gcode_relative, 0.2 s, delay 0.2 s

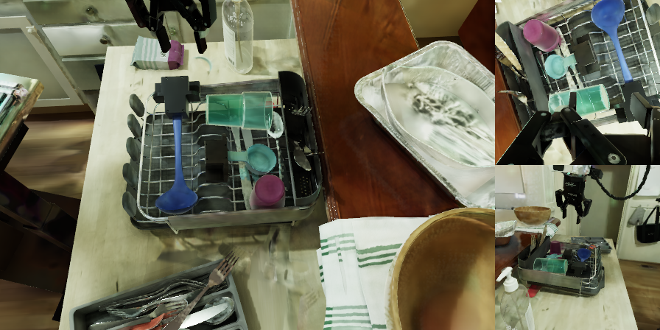R 615 181 331, 20 -25 -95, -98 2 -22, 60. Camera 816 -223 752, -10 45 -89, 97 22 0

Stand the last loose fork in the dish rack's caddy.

G91 G1 X0.0 Y0.0 Z0.0 A0.0 B0.0 C0.0 S60.4
